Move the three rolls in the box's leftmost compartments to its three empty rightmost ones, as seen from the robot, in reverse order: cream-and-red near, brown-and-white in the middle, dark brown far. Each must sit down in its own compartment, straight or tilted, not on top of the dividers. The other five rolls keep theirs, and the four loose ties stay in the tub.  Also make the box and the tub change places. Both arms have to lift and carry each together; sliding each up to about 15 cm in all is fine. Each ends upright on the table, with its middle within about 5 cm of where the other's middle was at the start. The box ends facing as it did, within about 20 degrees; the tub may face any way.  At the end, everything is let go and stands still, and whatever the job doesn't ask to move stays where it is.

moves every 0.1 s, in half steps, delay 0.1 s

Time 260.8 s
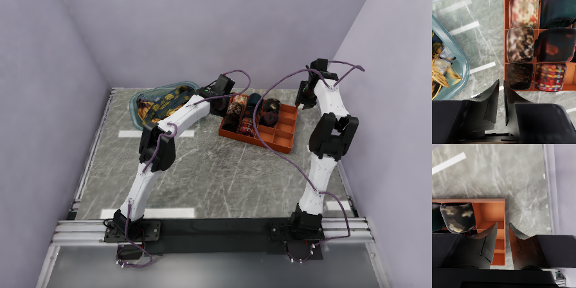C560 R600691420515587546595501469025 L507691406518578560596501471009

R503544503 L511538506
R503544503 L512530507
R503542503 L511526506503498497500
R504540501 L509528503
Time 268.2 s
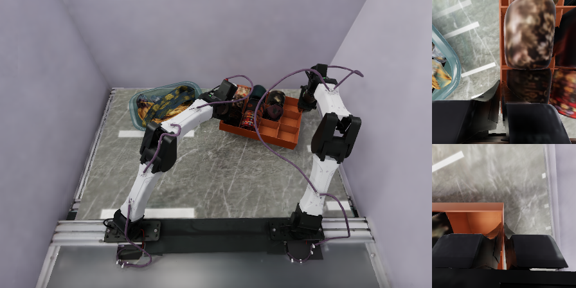C560 R601694417516587546595499469002 L509694404518578560595502470002

R500524506 L502518501
R500522506 L503518499
R500522506 L503516499
R500522506 L503516499
R500522506 L503516499
R501518503 L505516498
R502512501 L507512498
R503506499 L506508500
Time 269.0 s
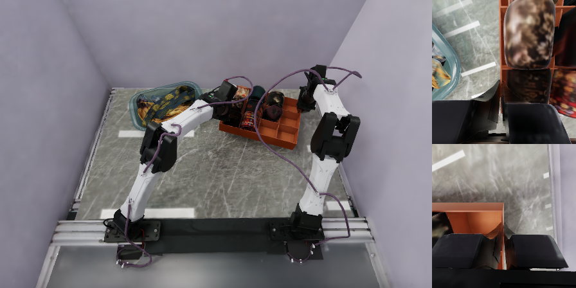C560 R601696418514588546595500470002 L509695404517578560596502471002

R503504499 L506506502
R503504499 L506506502
R503504499 L504506501
L504506501
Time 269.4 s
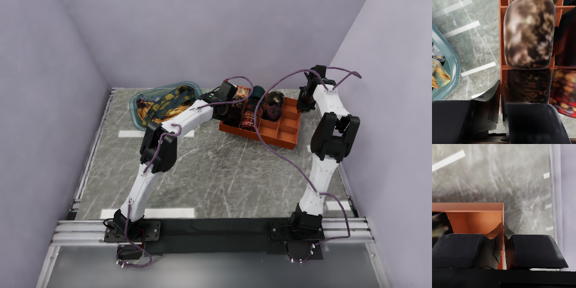C560 R601696418514588546595500470002 L509695404517578560596502471002

L504506501
R494512483 L497514484
R486520467 L491520467
R471516445498500499499 L479516441498498499499
R459480432502498501499 L467478422503496499499
R461432450513498498499 L467434439513494498499
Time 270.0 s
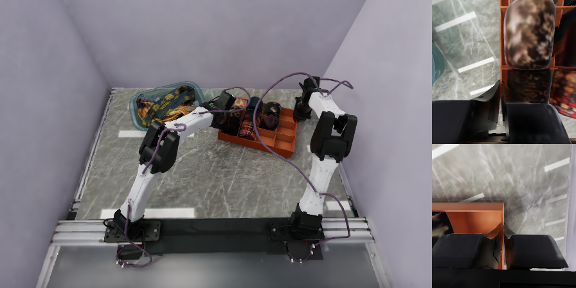C560 R599709411514591540595499470002 L507708398517582555596500471003

R457420448515496499499 L461424437514494497499
R455430454515496499499 L458432440516494497499
R449446447513496498499 L452446434513492498499
R461456462511498500499 L462452452511494500499
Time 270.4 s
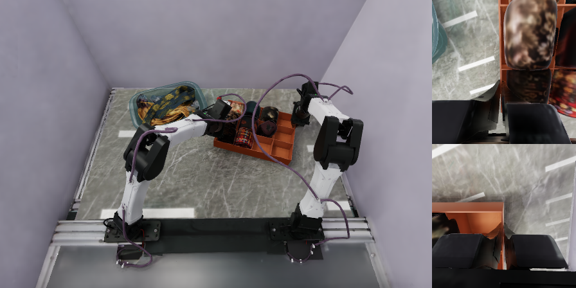C560 R593705401513590542596499472002 L502704386516581556596500472003

R459458462511498500499 L461454454511494500499
R454456462511496498499 L460456451511494498499
R445460446510496497499 L447460434511494498499
R457458461509498499499 L456456450510494497499
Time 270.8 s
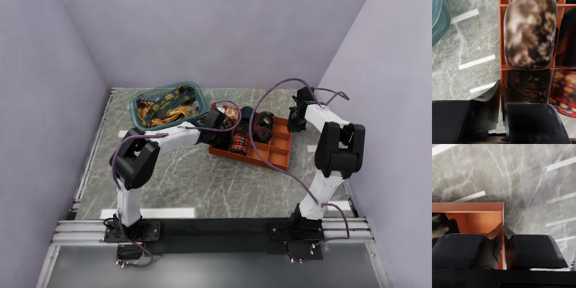C560 R587705393512590542596499473002 L496704377515581557596501474003

R455456465511498500499 L455456454511494498499
R454460464511498498499 L456460456511494498499
R443468447507498498499 L445468440509494499499
R458470457505500498499 L456468452507494498499
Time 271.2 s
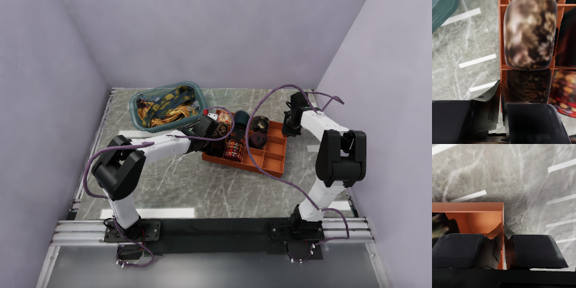C560 R580703386511589544597500475002 L489702368514580558597501476003

R454468464507500498499 L454468456509494499499
R450472461507500498499 L451472454509496499499
R439478446505498498499 L439476440507494498499
R454476458 L452476455507496498499
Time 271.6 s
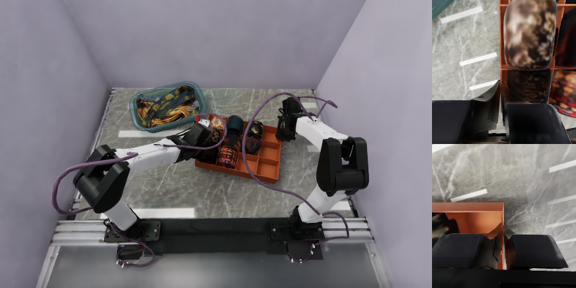C560 R572702380510589545597500477002 L481702359512580559598501478003

R454474462 L451474459507496498499
R450476463 L449478460507496498499
R437482450503500497499 L434484448505496498499
R453484460 L449482458505498498499
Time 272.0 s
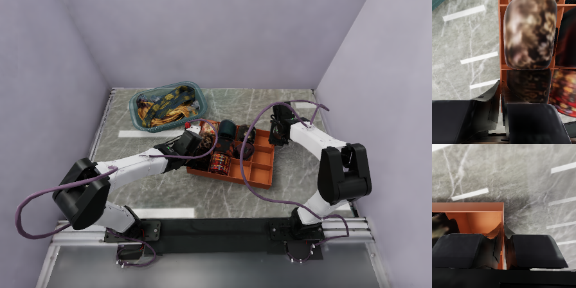C560 R563701375509588546598501480002 L473701352511579560598502480003

R451484459 L448482462504498499499
R449484458501504496499 L445484465
R435486451499504496499 L433488456504498499499
R452486457499504496499 L447488466
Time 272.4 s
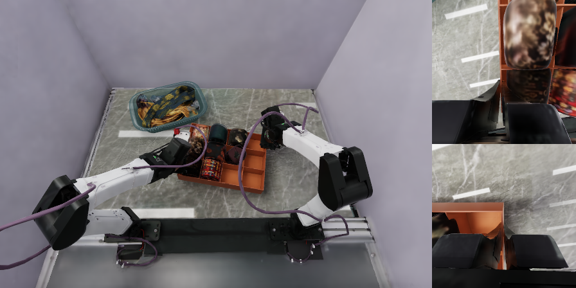C560 R553701370507587548599501483002 L464700345509579561598502483003

R454488458498506495499 L445488469
R451488459498506495499 L444490471503502497499
R436486453498504493499 L429492466503500497499
R454486464498506495499 L446490472
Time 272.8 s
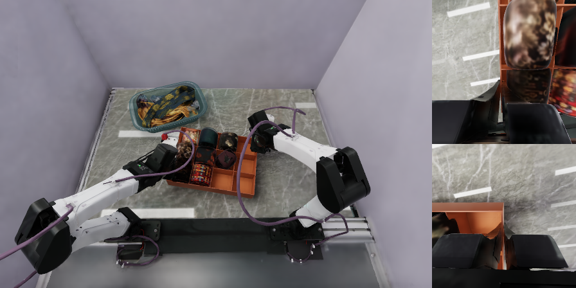C560 R542701366506587549599502484002 L454699339508579561599502484003

R451486471498504493499 L444490478
R445488476496504492499 L440494483503500499499
R426490475496502492499 L425498477501498498499
R446490478496504492499 L442498479
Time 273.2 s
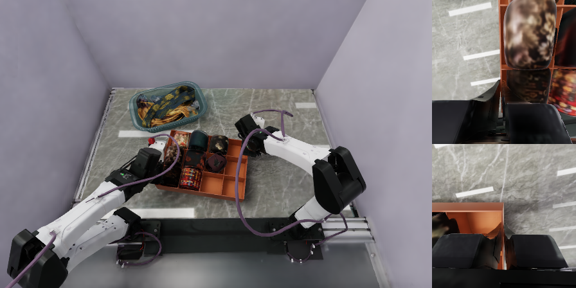C560 R532700362505587550599503486002 L444699334508578562599502486003

R447490481495504492499 L444498484
R447490481495504492499 L443500486499502497498
R430490483495502490499 L427500484
R450492484496504492499 L446500485
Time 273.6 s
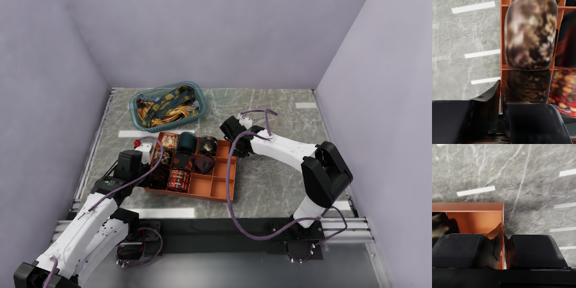C560 R520700361504587550599503487002 L432698332505578562599502490003

R452492487495504490499 L450502490499506497498
R453494489493504489499 L451504495498508495498
R441492493493502489499 L442506496498508495498
R442508496495504490499 L441518498499508496498
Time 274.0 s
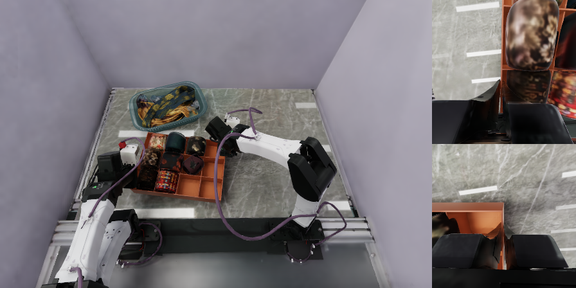C560 R508700362502587550599503490002 L421698330502578563600502494004

R456516492495504490499 L455526501499512496498
R473516492498506489499 L471528504500512494498
R492522493498506489499 L492536505500514494498
R507522492498506489499 L506538506503512492498
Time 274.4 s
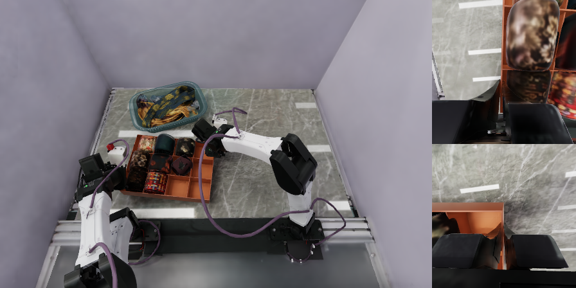C560 R498704362501587549600504491002 L411701329501579562600502496004

R513514494500506489499 L513532505503512492498
R511516493500504489499 L513526505503510492498
R512518491501504492499 L513522505502510494498
R512520491501504492499 L514524503500510494498
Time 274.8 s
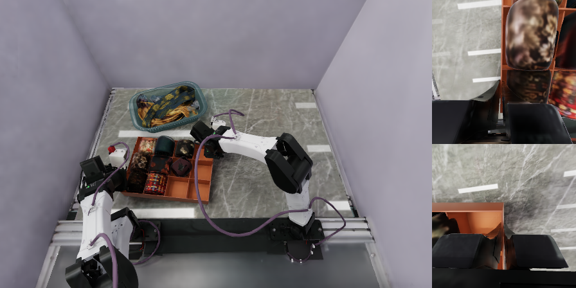C560 R497707362503587549600502490002 L411705330502578562600502494003

R514518490499504491499 L515522499500510494498
R515520488497504490499 L515524499498508493498
R515522488497504490499 L516524497499508491498
R513528488499504491499 L516528497499508491498
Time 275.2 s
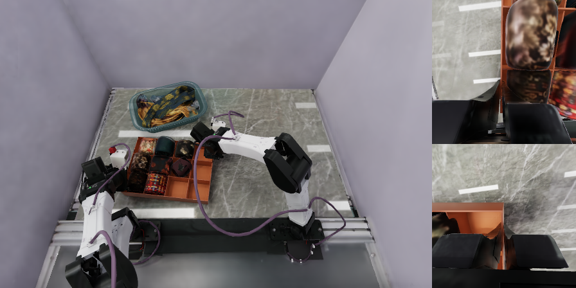C560 R497708363503587549599502490002 L410707331502577563600503494003

R513528488499504491498 L517524495497508490499
R513524488499504491498 L517520495497508490499
R512518490497504490498 L515514495498508493499
R512514490499504491498 L514512497498506493499
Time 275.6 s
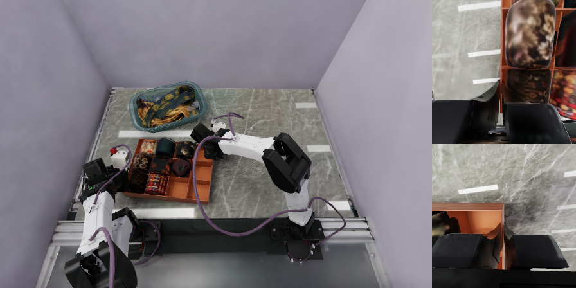C560 R498710362503587549599502490003 L411709331502577563600502493003

R512514490499504491498 L514512497498506493499
R514514490498504493498 L514512497498506493499
R513514492498504493498 L515512495498506493499
R513514492496504492498 L515510495498506493499
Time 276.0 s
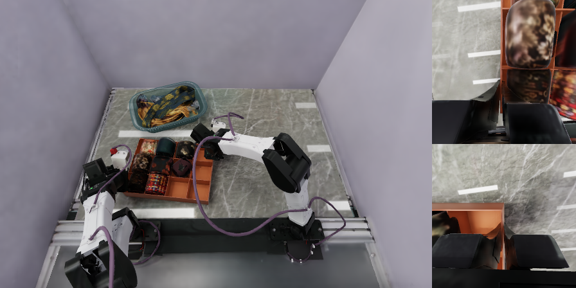C560 R498710363504587550599502489003 L411709331503577564600502493003

R512514491496502494498 L513508494496506494499
R512514491496502494498 L513508492496504494499
R510514491496500494498 L512508491496504494499
R510514491493500495498 L510508489495502496499
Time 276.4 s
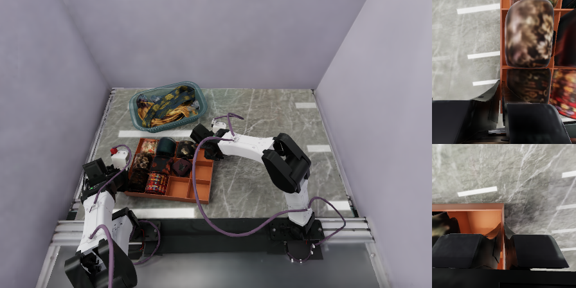C560 R498710363505586551599501488003 L411709331504576565600502492003

R510514491493500495498 L510508489495502496499
R507498492493498495498 L510506491495502496499
R505486491493498495498 L508502490495502496499
R505476493493498495498 L507500492495502496499
R504470495493498495498 L505498491495500496499
R499464496494498498498 L503498492495500496499
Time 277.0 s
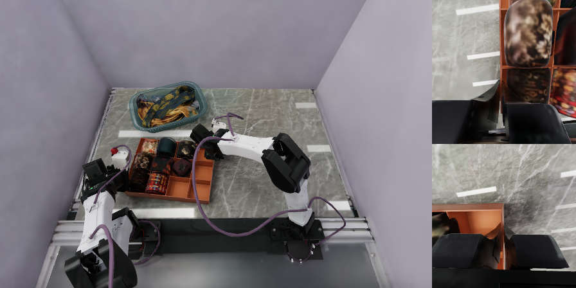C560 R499710363507586550599500487003 L411709331505576565600501490002

R498458495 L503496492495500496499
R497456497 L503496492495498496499
R496458499497496501524 L501496492494498498514
R496462499497496501524 L501496492494498498514
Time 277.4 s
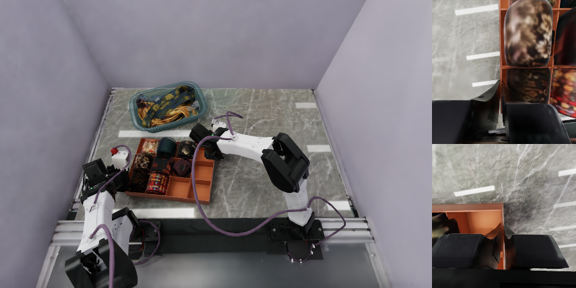C560 R499709362509587549599498486004 L412709331507576565599500490003

R494464500497494501521 L498496493494498500512
R501470496496492499500 L491496495494496504500
R505472493495490496500 L488496498496496505500
R505476491495490496500 L488498498497496508500
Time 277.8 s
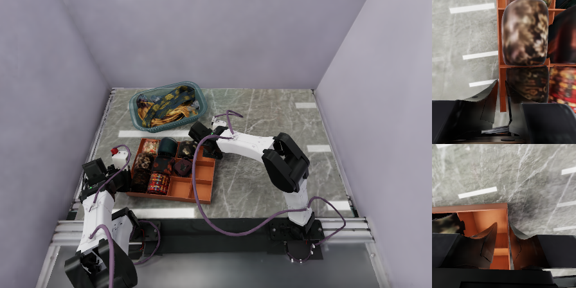C560 R498707363508586550599501484025 L413708331510576564599497489014

R506482489495490496500 L488500498497496508500
R506478489496492499500 L488492498497496508500
R503470491498494499500 L488484498500498506500
R499472496 L489484500500498506500
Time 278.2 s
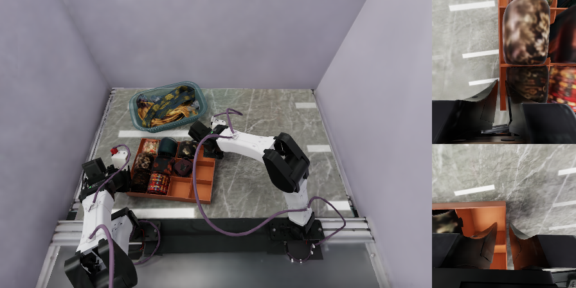C560 R499706362509587548599497487025 L413708330509577563599496490015

R498476499 L491490501502498507500
R497486501 L493496502502500507500
R500492500 L491498501502500507500
R498492499 L491498501502498507500
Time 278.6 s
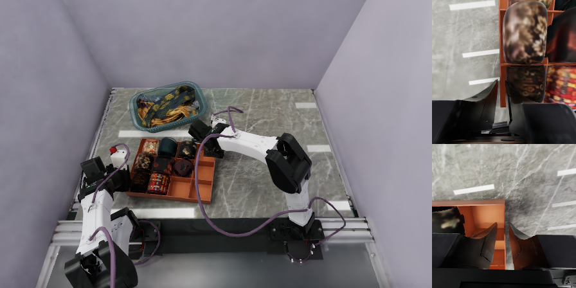C560 R499704362509587548599497488025 L413707330509578562599496490015

R496492501 L490498503502498507500
R496492501 L492498504
R497494501 L495500502
L497500503
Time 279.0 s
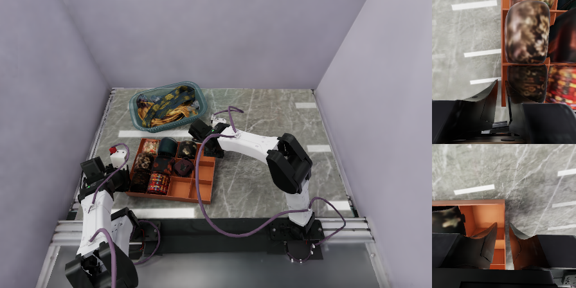C560 R499703362508587548599497488025 L412707330507578562600498491015

L497500503
hold
hold
hold
hold
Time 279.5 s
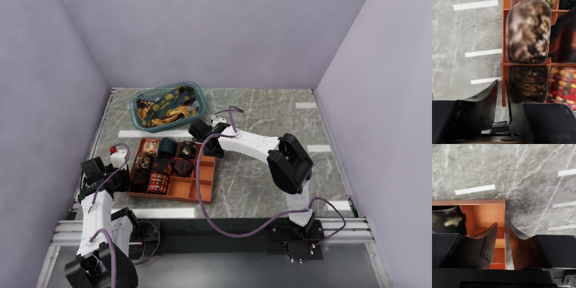C560 R499702362508587548599498488025 L412706330506578563600499491015

hold
hold
hold
R497480503 L502492501
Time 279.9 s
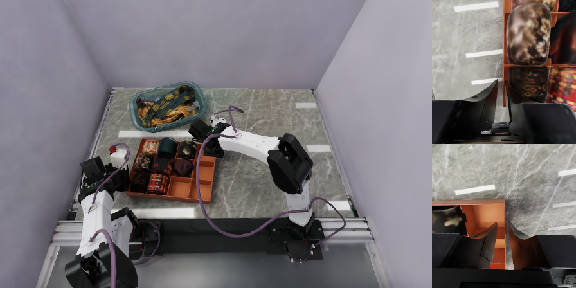C560 R499702362507587548599498488025 L412706331505577563600500491015

R494460504 L501484503
R505432510501500503500 L499470502
R519416511503498503500 L499456504
R534422506501498503500 L499454502
R560434517505498504521 L503454499
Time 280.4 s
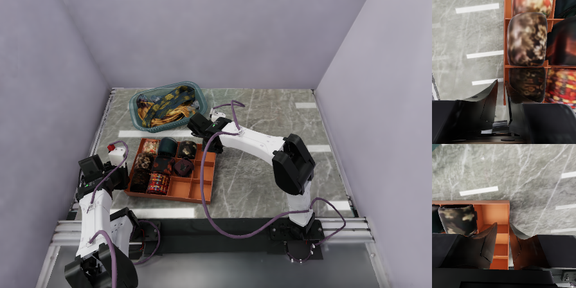C560 R497693363504586551599502489025 L411703332505577564600500491015

R573450533508498507521 L504452495
R587466542509496510514 L505448493
R567488533506494506500 L505460491495502496500
R557494536509492510500 L511464487491502497500
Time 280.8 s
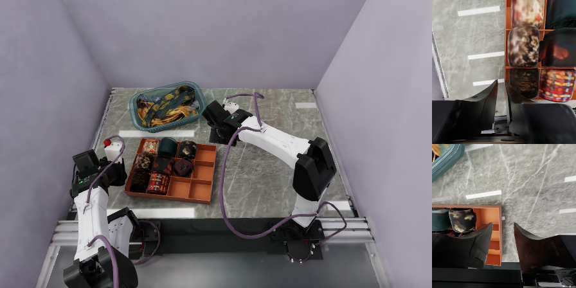C560 R508682368499584555599509488046 L410695333505576565600501491015

R552494538511490510500 L515466482487502495500
R567494544512490513500 L519460482484502496500
R555490541511492510500 L515470482486500497500
R551490546514490514500 L517482476482498498540
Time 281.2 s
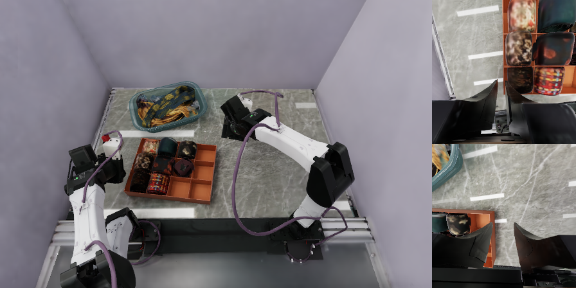C560 R518680372494581559598515490046 L412689333506577564599501489015

R549496546515488516500 L521494471475496497540
R563504549515488516500 L524494470473496499540
R555502543512490513500 L517494476477494498521
R548498545516488514500 L514498473477492498516
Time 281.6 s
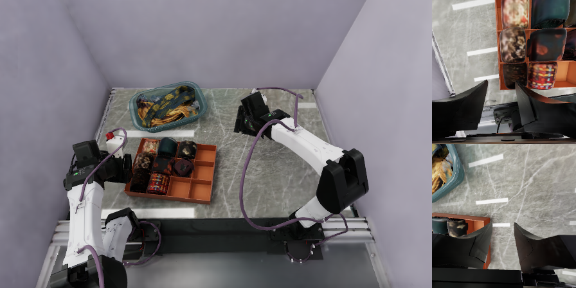C560 R529678378487576563597522493046 L415687331507581558599501487063

R545500546517486517500 L515502471477490500505
R561506550518486519500 L519504471474492501500
R553504543515490516500 L517502476478494501500
R543502541518488515500 L511504476480492501500
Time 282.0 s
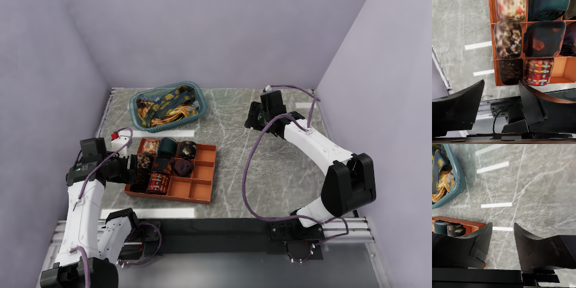C560 R539678384481571568595530496046 L418688329507586551599500487073

R528500536516486514500 L508504477480492501500
R530502534516486514500 L510504478482492502500
R536504535514490514500 L511502481483494500500
R528508529511490510500 L507500481485494501500
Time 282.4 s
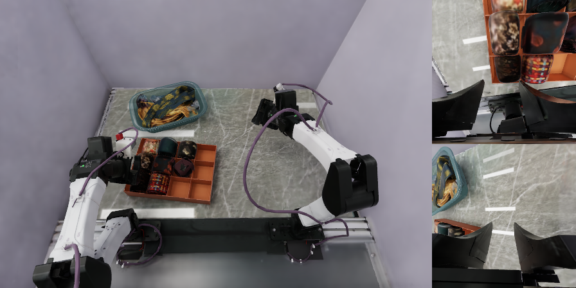C560 R546677389475565572593536500046 L420689327506589545599500487073

R516510521510490508500 L504498482487494502500
R510514519506490506500 L504498484489494500500
R510518514504492506500 L504498484489494500500
R514520516504492506500 L503498486489494500500
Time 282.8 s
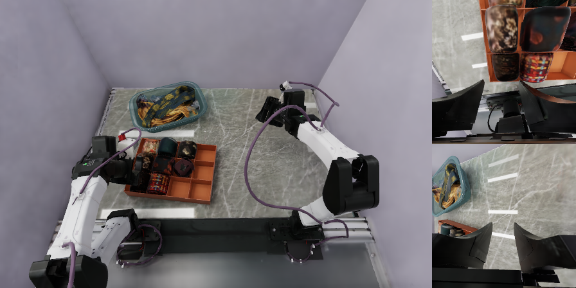C560 R549676392471560574592540504046 L421690326505591541599500488073

R515524516502494505500 L503498486489496500500
R516528514502494505500 L503498486489496500500
R514528514501494504500 L503498486489496500500
R509532512499494504500 L502496488491496501500
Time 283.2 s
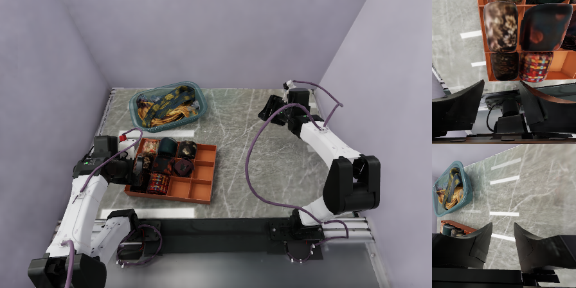C560 R551675393469557576591542506046 L422691325505592539599500489073

R504532508 L502494488491496501500
R500534506 L500494489493496502500
R500532506 L500494489493496502500
R502534505 L497494490494496500500
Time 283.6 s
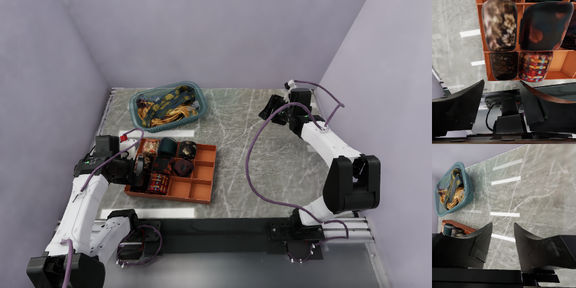C560 R552674394467556576590543507046 L422691325504592538599500489073

R502534505 L497494490494498500500
R503532503 L499494491
R503520503 L500498494
R501502503 L500500494
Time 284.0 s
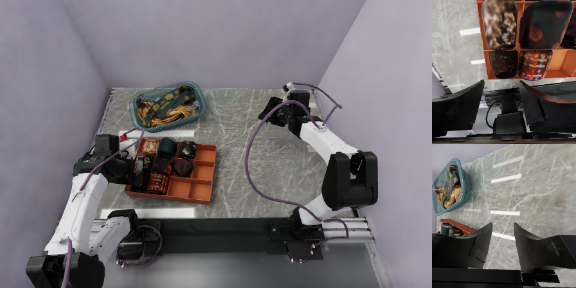C560 R552679394466558574590543507046 L422690325504593537599500489073

R499494504
R499494502
R500496500
hold
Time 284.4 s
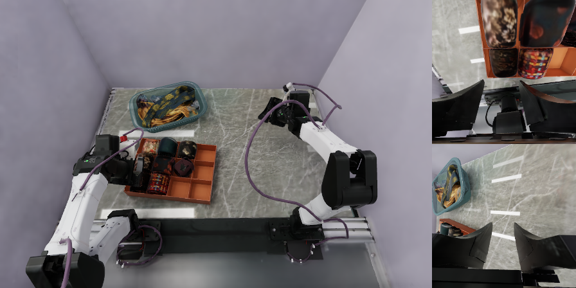C560 R552679394466557574590543508046 L422690324504594535599499489073

hold
L502506513
L504512523502498501500
L504526523
L504534523
L503540516
L502538507
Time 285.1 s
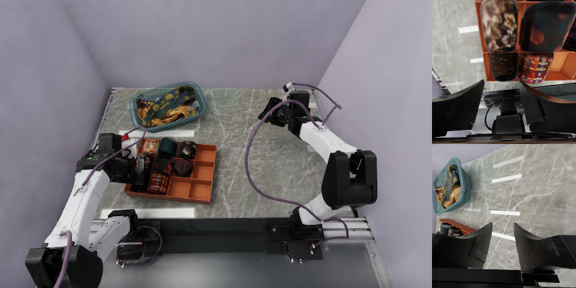C560 R552679394466557574590543508046 L423693326504594535600500490073

L500532506
L500528506
L501528504
L501530504
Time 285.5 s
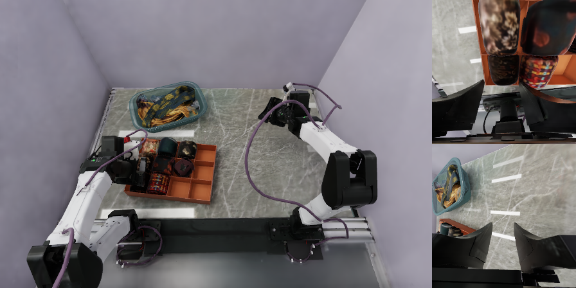C560 R552679394466557574590543508046 L423696326504594535600500491073

L500530506
L501530509
L500526506
L501520504
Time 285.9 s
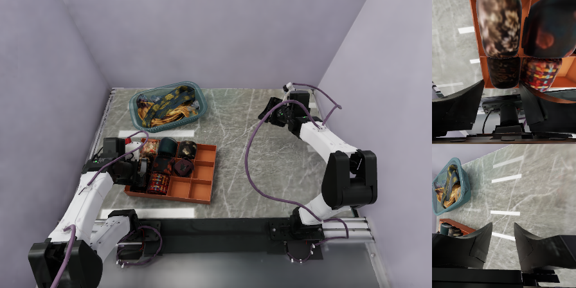C560 R552679394466557574590543508046 L423699327504594535600500491073

L501516504
L501516503
L500516500
L501516498
